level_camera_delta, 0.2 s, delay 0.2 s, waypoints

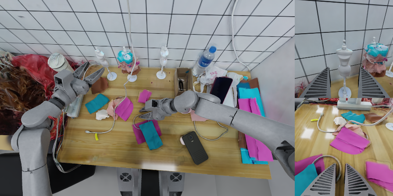R -55 770 185, -65 76 3, 4 0 100, 23. L -278 582 381, 35 34 87, 93 0 -37, 79. Base. Camera 788, -3 94 34, 100 3 0

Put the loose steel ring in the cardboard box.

R500500500500500500495 L500500501500500500501 B500500500
